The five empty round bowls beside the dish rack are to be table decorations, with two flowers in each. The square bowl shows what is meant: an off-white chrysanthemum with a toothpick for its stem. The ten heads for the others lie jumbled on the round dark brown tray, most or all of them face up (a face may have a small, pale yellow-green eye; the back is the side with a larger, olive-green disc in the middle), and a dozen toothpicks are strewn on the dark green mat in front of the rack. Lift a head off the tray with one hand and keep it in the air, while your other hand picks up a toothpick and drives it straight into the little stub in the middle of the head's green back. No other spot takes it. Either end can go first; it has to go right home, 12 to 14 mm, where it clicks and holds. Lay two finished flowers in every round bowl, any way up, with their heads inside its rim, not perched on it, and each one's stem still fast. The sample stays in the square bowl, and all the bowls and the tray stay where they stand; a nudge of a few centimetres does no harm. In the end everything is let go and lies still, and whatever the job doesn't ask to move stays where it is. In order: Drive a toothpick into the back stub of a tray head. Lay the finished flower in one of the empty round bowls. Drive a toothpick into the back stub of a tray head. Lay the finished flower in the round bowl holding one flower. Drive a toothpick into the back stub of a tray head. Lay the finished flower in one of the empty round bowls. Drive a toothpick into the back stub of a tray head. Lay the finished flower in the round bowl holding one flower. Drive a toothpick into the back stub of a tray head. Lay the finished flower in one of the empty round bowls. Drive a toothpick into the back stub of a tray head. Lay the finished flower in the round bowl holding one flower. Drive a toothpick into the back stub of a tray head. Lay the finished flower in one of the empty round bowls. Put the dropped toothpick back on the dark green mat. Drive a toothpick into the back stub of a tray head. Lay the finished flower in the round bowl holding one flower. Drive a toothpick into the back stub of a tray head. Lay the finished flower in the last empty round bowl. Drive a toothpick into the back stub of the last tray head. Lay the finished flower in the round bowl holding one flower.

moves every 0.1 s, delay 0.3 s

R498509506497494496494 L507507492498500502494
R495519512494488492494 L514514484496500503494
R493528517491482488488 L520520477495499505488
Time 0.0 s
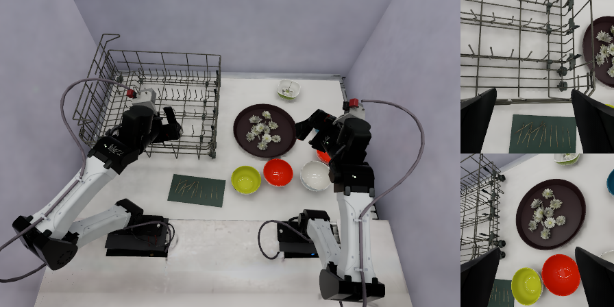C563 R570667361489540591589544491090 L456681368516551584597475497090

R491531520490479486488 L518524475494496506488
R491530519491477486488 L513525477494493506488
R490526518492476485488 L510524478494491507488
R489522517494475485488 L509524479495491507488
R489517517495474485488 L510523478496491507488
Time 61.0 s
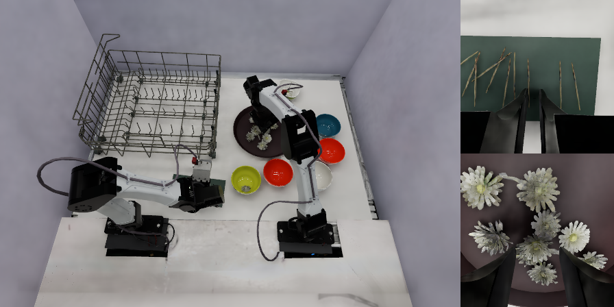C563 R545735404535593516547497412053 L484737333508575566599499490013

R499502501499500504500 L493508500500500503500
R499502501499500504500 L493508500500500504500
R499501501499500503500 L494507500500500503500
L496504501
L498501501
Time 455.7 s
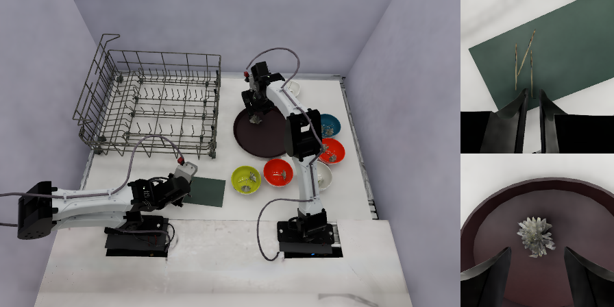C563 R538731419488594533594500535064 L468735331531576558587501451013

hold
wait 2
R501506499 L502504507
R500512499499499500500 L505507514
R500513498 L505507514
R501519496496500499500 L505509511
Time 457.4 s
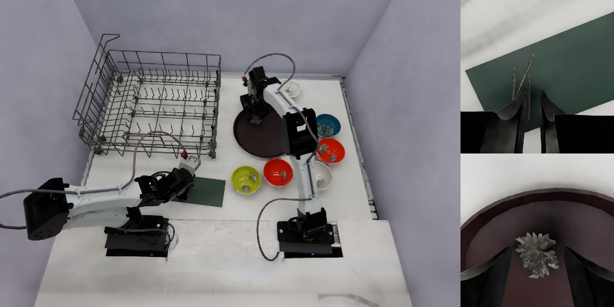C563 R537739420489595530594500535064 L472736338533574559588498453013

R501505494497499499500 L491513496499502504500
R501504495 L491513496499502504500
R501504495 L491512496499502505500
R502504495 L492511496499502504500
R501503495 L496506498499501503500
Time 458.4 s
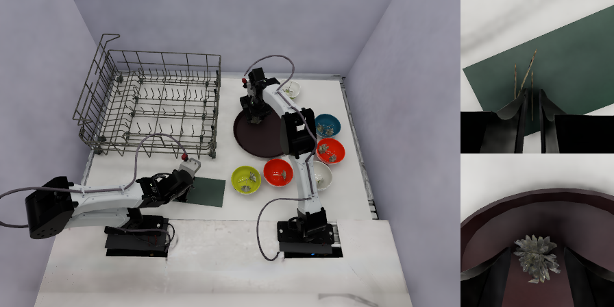C563 R538741419490595528594500535064 L470739337532575558588500452013

L498502498
L498502498
R500501499500500500494 L498502499500500501487
R500501499500500500494 L498502499500500501487
R500501499500500500488 L497502499500500501493
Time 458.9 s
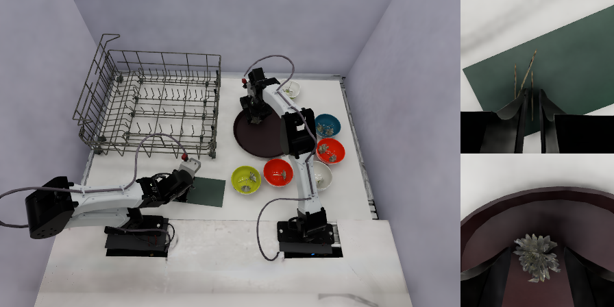C563 R538741419490596527594500535064 L470739337532575558588500452013

R500501500500500500488 L497502499
R501501500500501500488 L497502499
R501501499500501500488 L497502499
R501501500500501500488 L496502499
R500501500500500500488 L496502499
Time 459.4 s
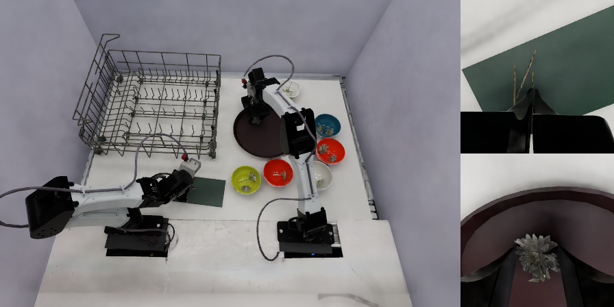C563 R538741419490596527594500535049 L471739337532575558588500452000

R500501499500500500488 L496502499
R500501499500500500488 L496502499
R500501499500500500488 L497502499
R500501499500500500488 L497502499
R500501499500500500494 L497502499
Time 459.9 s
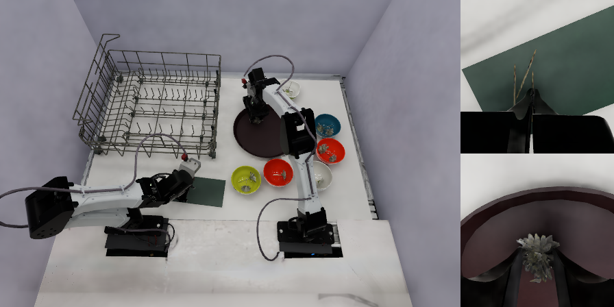C563 R538741419490596527593500535035 L471739337532575558588499452000

R500501499500500500494 L497502500
R499481498503499502494 L500489499500504501500
R498460496507498503504 L503476499500508500500
R495441492510496505500 L514464498501514495500
R491423490513493506500 L530453499503518489500
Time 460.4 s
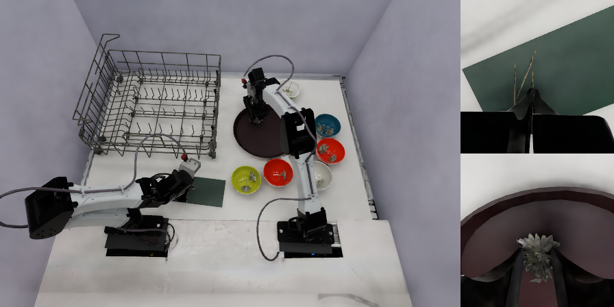C563 R538741419490596528593500535034 L470739337532575558588500452000

R489427498513493507500 L536456503504515486500
R486425495514490508500 L545453503505518482500
R486430488512488507500 L550451501506520479500
R486430478512486507500 L558441501508523475500
R488442482510488506500 L553442505509518475500
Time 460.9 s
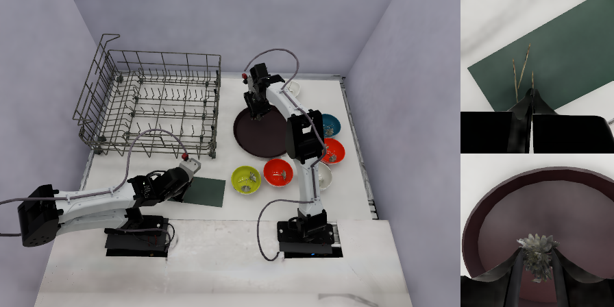C563 R537729416487594533592500538034 L470734335537576553582500443000

R487436480511487507500 L556435505511518473500
R488435478512486507500 L555431503512520472500
R492451480509489505500 L549436504511517474500
R491445474510487506500 L551429503513519472500
R493456483509491505500 L543437504511514476500
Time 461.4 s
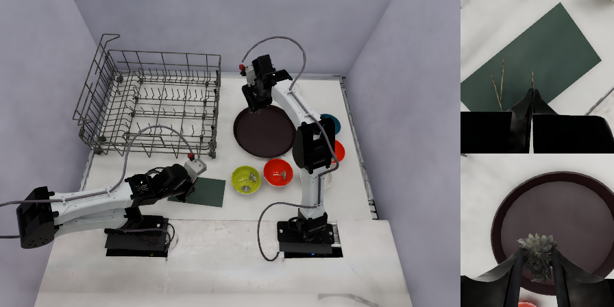C563 R532709410475588541586501550034 L479728332555571545569492428000

R493451476510488505500 L548429505512516473500
R495461481508491504500 L542434506511513476500
R493452474510488505500 L548425507512516473500
R494459480509491505500 L540434507510513476500
R494453472511488506500 L548425510510516473500
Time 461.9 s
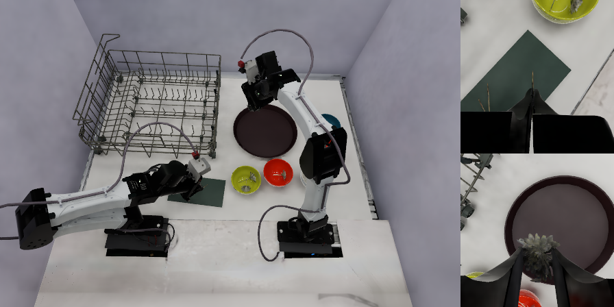C563 R530696403467583545580499560034 L487720331570561538556487418000

R496462478509491505500 L541433509510513476500
R495455470511488506500 L549422511511517472500
R495462479509491505500 L541429508511514475500
R496471484507492504500 L534435507510511477500
R496464477509490505500 L537428509511514475500
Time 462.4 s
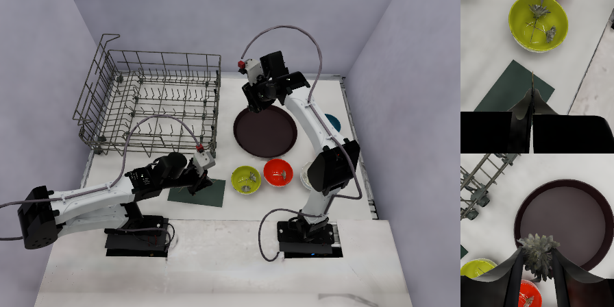C563 R529685396460578548574497567034 L496711333581551531544482412000

R497472481507492504500 L532435508511512478500
R497459468511489505500 L540423513512516474500
R497462474510491505500 L534429509513514476500
R497457465513488506500 L537422512515518473500
R498467474510490505500 L529430508514515476500
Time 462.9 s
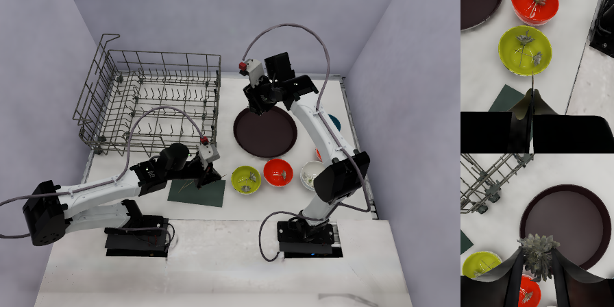C563 R529678389454574549569494573034 L503704335588541523534478409000

R498465465511487505500 L532423511516518474500
R497470475509490505500 L526431507515515477500
R499467464512487505500 L528426511518518475500
R500461455515485506500 L527423513521521474500
R500468462512487505500 L523430511520518476500
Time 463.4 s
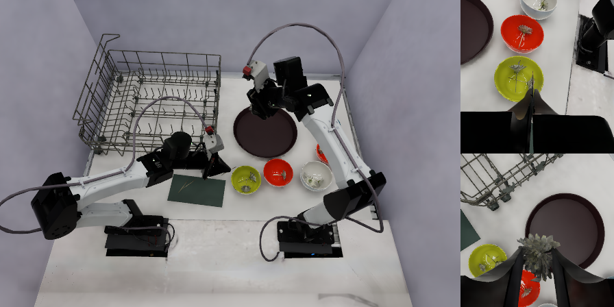C563 R529667380446567552561489578034 L511695339595528513520476405000

R500464462514487506500 L519432511521518477500
R500468464513487505500 L514436507522519478500
R501476463512487504500 L513437509523519478500
R502475458514486505500 L511439512525520478500
R503473456515485505500 L508443511526521479500
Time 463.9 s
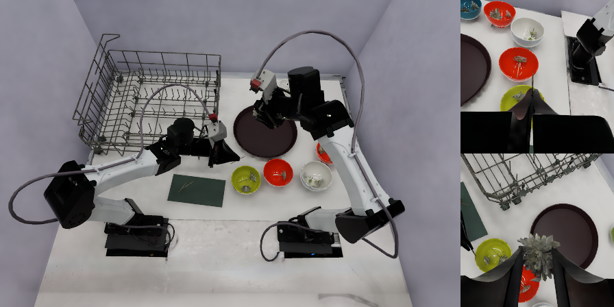C563 R530658367437557552552481583034 L517685344599514501504481402000

R502475460514486505500 L506447509525520481500
R497482468516484506500 L502452511528521482500
R492494475516483506500 L498456512530522482500
R491498485513486505500 L497461509527518484500
R488494497513488505500 L496466506525516486500
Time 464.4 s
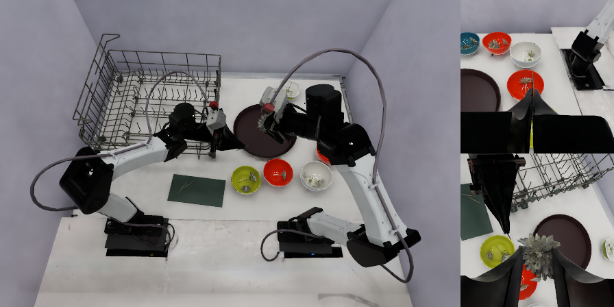C563 R531651353429548551542471586034 L520678350599502487487492401000

R486490505513490506500 L496469500523514488500
R487494508512491506500 L497468501522513489500
R489494507511492506500 L497471504520510490500
R490489505511493506500 L497474505518509491500
R492486505512494506500 L497476504517508491500
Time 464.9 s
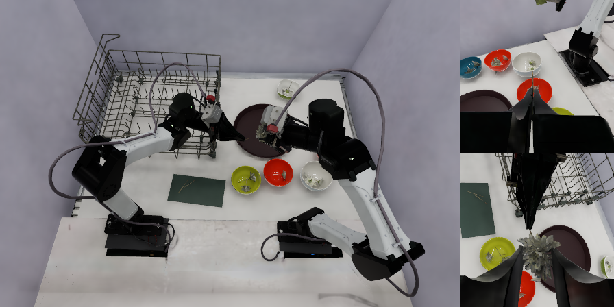C563 R529656348420542544530464588034 L520674355595496470470510405000

R492487504511494506500 L497477505517507491500
R493489504510494505500 L497477505516507491500
R494489504509495505500 L498477504515506492500
R496487503509496505500 L498476503514505492500
R497486502508497504500 L498477502512504493500
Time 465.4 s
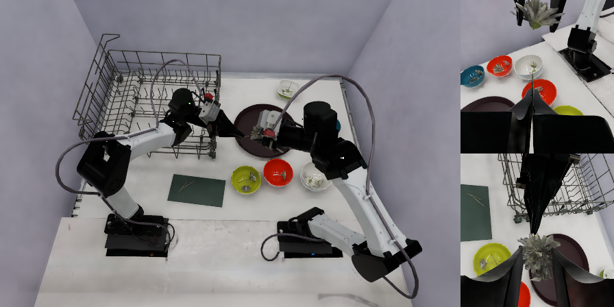C563 R526659349417538541526460588034 L519673356593495463465518408000

R498485501507498504500 L499477502512503494500
R499484500506498504500 L499479502510503494500
R499485500506498504500 L499479502509503495500
R499485499505498503500 L499483502508502495500
R500487500505499503500 L499490501505501497500
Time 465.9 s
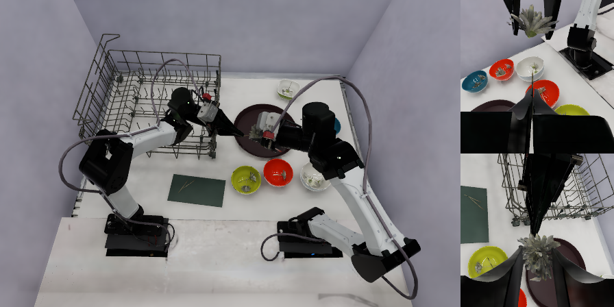C563 R525659350416535540524458588034 L519672357592495460462523410000

R500490500503499502500 L500496500
R500493500
R500495500
R500496500
R500497500
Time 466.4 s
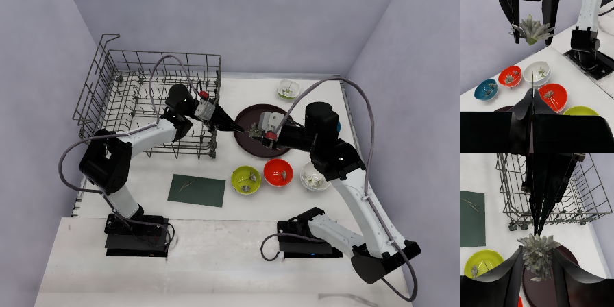C563 R525657350414532540524456586034 L519668357590494458462533414000

R500497500
R500497500
hold
hold
R500502500
R500503500
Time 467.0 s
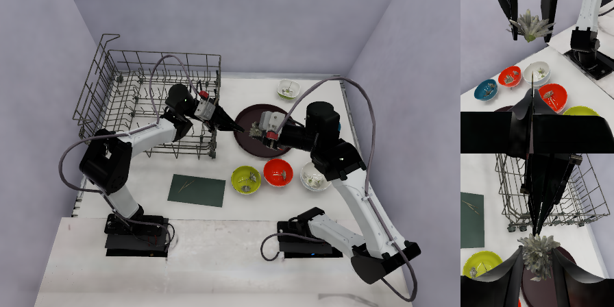C563 R525655350414531540524455586034 L519668357590494458462533414000

R500503500
R500503500
R500503501
R500503501
R501503501
R501502500
R501502500
R500502500
R501502500495505504500
R501501501490510509500
R501501501485514513500
R501500502482516516500
R500499502481517517500
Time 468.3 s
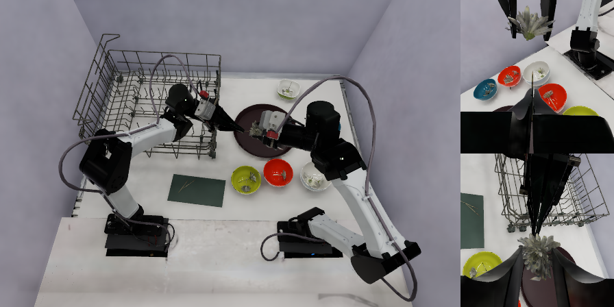C563 R525655351414530541526456586034 L519668357590494458462532413000

R500499504481518518500
R500499504481518518500
R500499504481519519500
R501498505481519519500
R501498505481519519500
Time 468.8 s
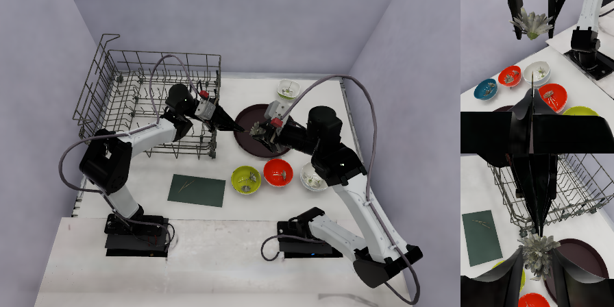C563 R526656350418526550546479586034 L519668357591494458462532413000

R501498506481519519500
R500499506481519519500
R500501506481519519500
R500501507481520519500
R501501508481520519500
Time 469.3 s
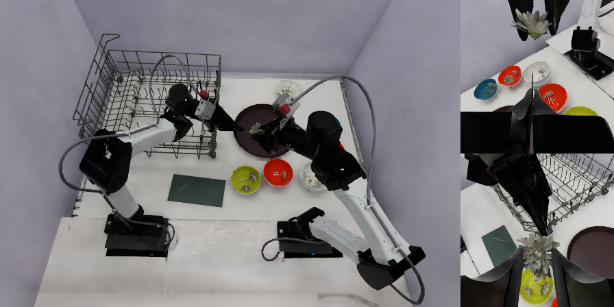C563 R526656350424524560563508577034 L519668357591494458462532413000

R501501508481520519500
R501501508482521519500
R501503508481521519500
R501503507486516515500
R503503507491512510500
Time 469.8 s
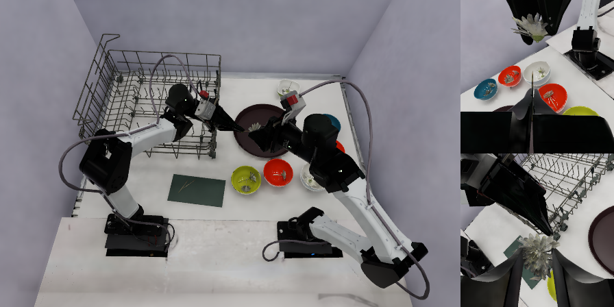C563 R526656351432525569573536558034 L519668357591494458462532413000

R503503506495507505500
R501504504497505503500
R500505503498503502500
R501504503499503501500
R500504502
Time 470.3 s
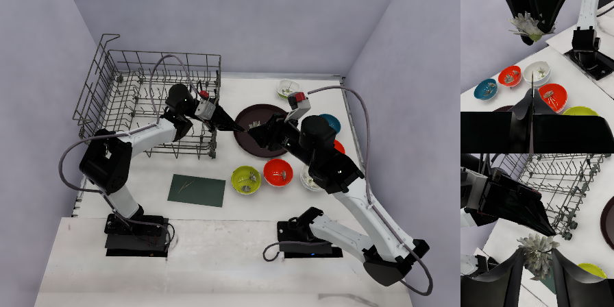C563 R526655352438526574573553543034 L519668357591494458462532413000

R500502502
hold
hold
hold
R499498501
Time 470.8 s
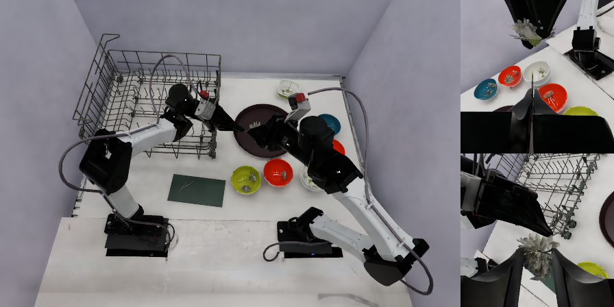C563 R526657352440527576574554540034 L519668357591494458462532413000

R499498500
hold
hold
hold
hold
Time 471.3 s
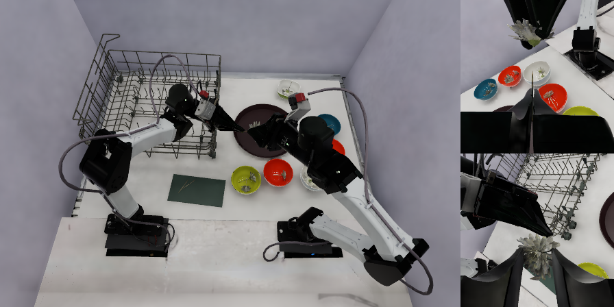C563 R526657353440526576574554540034 L519668357591494458462532413000

R500503502
R499505505
R499506506
R499503504
R500499502
R501499502
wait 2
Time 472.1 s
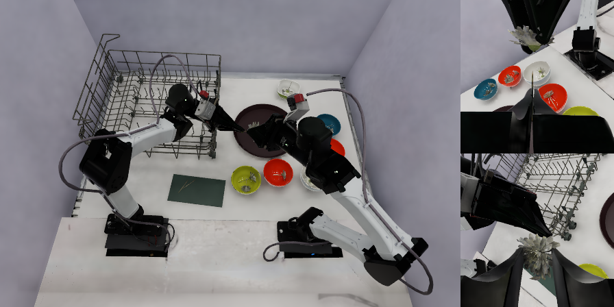C563 R526658353440526576574554540034 L519668357591494458462532413000

hold
hold
hold
hold
hold
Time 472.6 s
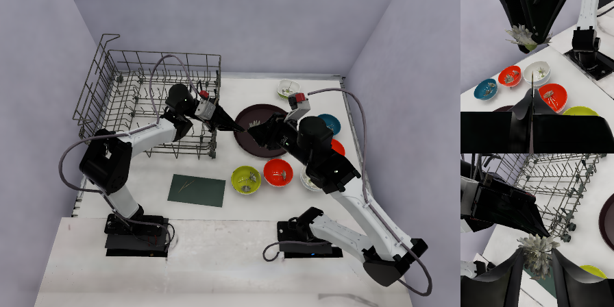C563 R526658354441525576574554540034 L519668357591494458462532413000

hold
hold
R500501502
hold
hold
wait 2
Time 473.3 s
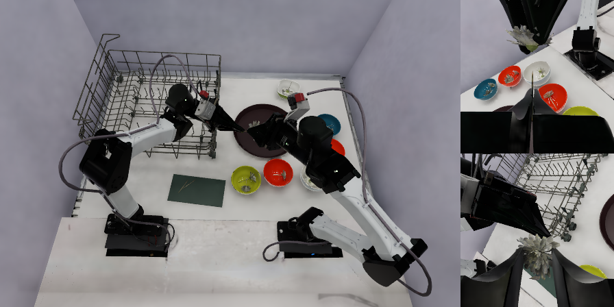C563 R526658354440525576574554541034 L519668357591494458462532413000

hold
R499502501499501499500
R498504502
R497506503
R496508504499502499500
R497506503
R498503502
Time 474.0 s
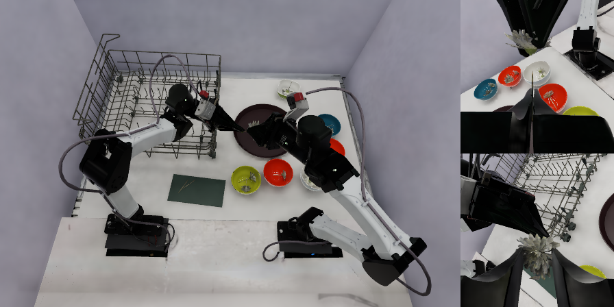C563 R526659355440526576574554540034 L519668357591494458462532413000

hold
R501498501
hold
hold
hold
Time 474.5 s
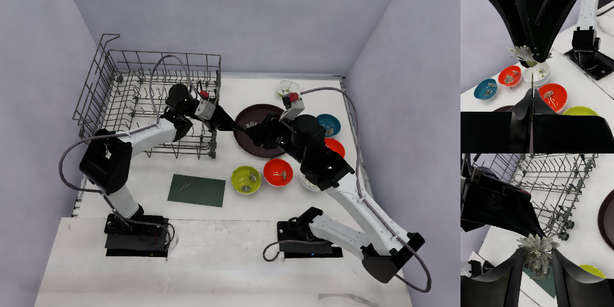C563 R524661356441528576575553539034 L519668357591494458462532413000

hold
hold
R499499497498498499500
R499499496496497498500
R499499496496497498500
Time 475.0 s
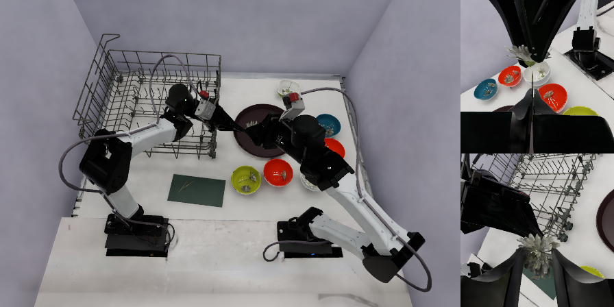C563 R524661356442528577576553538034 L519668358591494458462532413000

R500498497497497499500
R500496497498498500500
R500495496
R500494497
R500495499
hold
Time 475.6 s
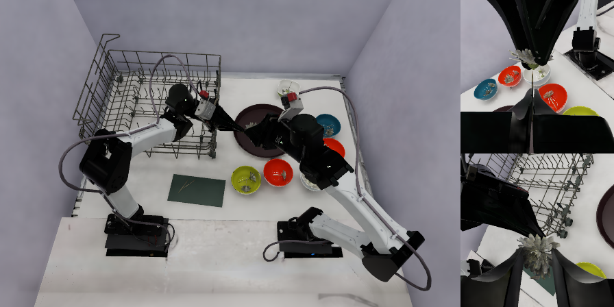C563 R524662356441531575576553538034 L519668358591494458462532413000

R500502501
R500502501
hold
hold
hold
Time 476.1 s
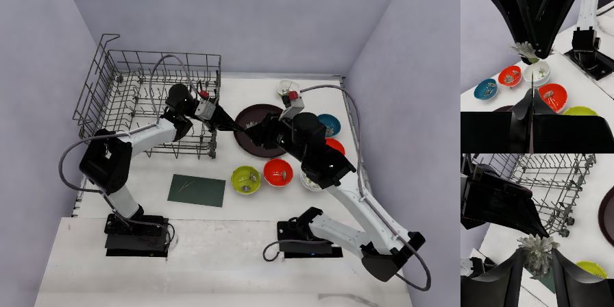C563 R524661355441531574576553538034 L519668358591494458462532413000

R500501501
R500502502500500499500
R499504503
R498506503499500498500
R498506503
R497506503498500498500
R497506503
R498506503
R498506503499500498500
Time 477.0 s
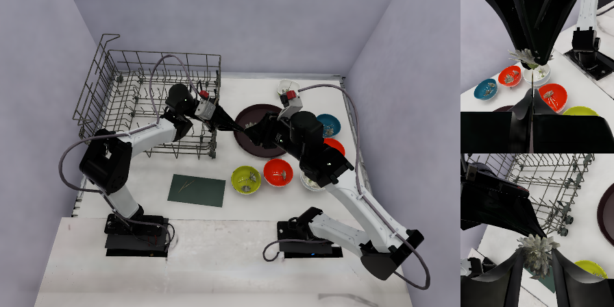C563 R524662356441533574576553537034 L519668358591494458462532413000

R497507503498500498500
R498506503
R498505502
R499504501
R499505501
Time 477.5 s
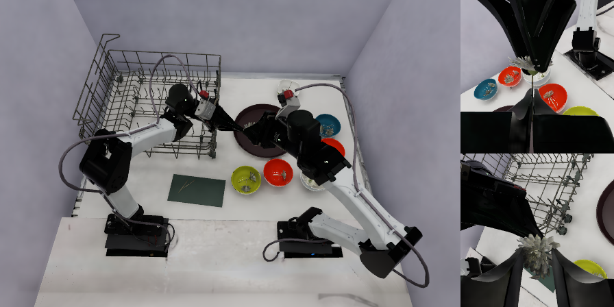C563 R523664357442535573577553536034 L519668358591494458462532413000

R500505501
R500505500
R500505500
R500504500
R500504500
R500504500
R500504499
R500503499
R500503499
R500503500
R501503500
R500503500
R500503499
R500503499
R501503500
R501503500
R500503499
R500503499
R500503499
R501502500
R501503500
R500505501499500499500
R499507501498499498500
R499507501
R499506501
R499505501
R500505500
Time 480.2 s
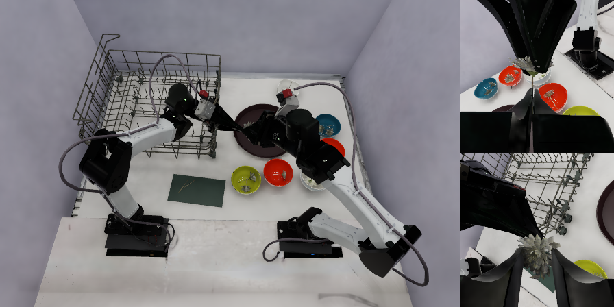C563 R523664357442536573577553536034 L519668358591494458462532413000

R500504500
R500504500
R500504500
R500504500
R500504500
R500503500
R500506501498500498490
R499509502497500497490
R499510503497500497490
R500507501498500497490
R501506500498500498490 L499497499
R501506500498500498490 L499497499
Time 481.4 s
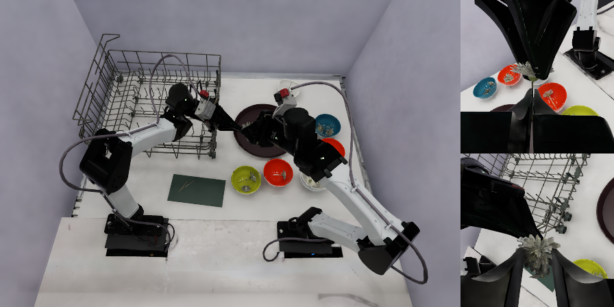C563 R522666358442538572578552535033 L519668358591494459462531413000

R501506500498500498490 L500497499
R501506500498500498490 L500498499
R501506500498500497490 L500497499
R501506500498500498490 L500498499
R501506500498500498490 L500498499
R502500498500501499490 L500498499
R504494496503501501490 L500498499
R504494496 L500498499501500499514
R504495497 L500498499501500500513
R503498498 L500499499500500500511
R501491500503501502490 L499503501497500502500
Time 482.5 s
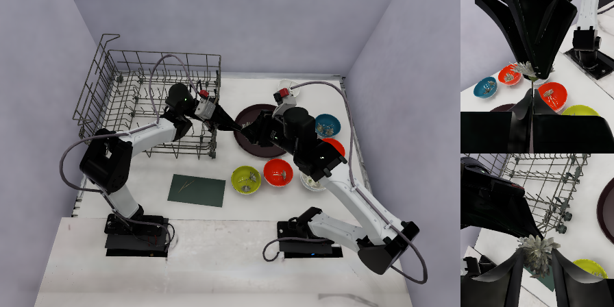C563 R522666358442538572577552535033 L519668358591494459462531413001

R500484502505501504490 L499506503496500503500
R499483503506501504490 L499507503496500503500
R508484497505504502505 L497506500490495505500
R516486491505507499500 L495504496485491506500
R523502489503511494500 L500504487480486506500
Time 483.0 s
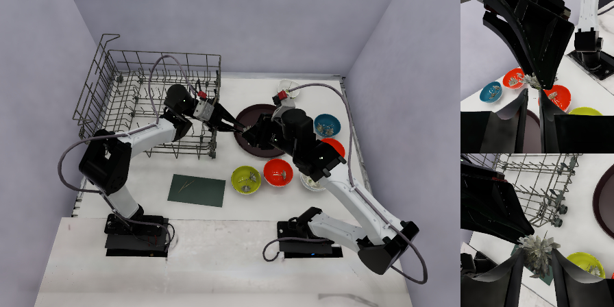C563 R523670357443543570579551533033 L519666357590493458463536415013

R527520490500515489500 L505505480479483506500
R529539495497519485500 L510511477477482508500
R531552498495522483500 L511518480477481509500
R526543501495519486500 L507520492481484509500
R528539501497520487500 L502526496482483510500
